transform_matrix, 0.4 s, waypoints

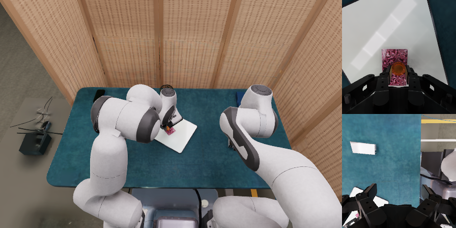R 316 -247 293, -7 1 -100, -100 -1 7, 85. L 517 75 41, 1 0 -100, -67 74 0, 27. Camera -148 37 1136, 57 2 -82, 7 -100 3
right matrix: 0.009 -0.998 -0.065 0.316 -1.000 -0.010 0.006 -0.247 -0.007 0.065 -0.998 0.293; gripper: 0.085
left matrix: -0.744 -0.668 0.006 0.517 -0.668 0.744 0.002 0.075 -0.005 -0.002 -1.000 0.041; gripper: 0.027

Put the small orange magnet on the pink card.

left matrix: -0.747 -0.665 -0.005 0.525 -0.665 0.747 0.002 0.071 0.002 0.005 -1.000 0.033; gripper: 0.000
